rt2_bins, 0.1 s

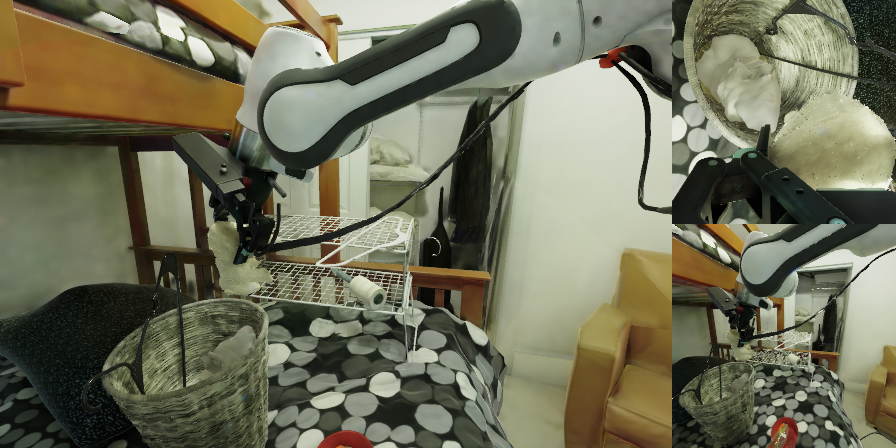R 613 424 432, 40 23 -89, 85 26 46, 76. Camera 57 534 590, 84 -49 -22, -50 -86 0

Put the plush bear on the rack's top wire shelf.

0 136 121 130 124 125 133 152
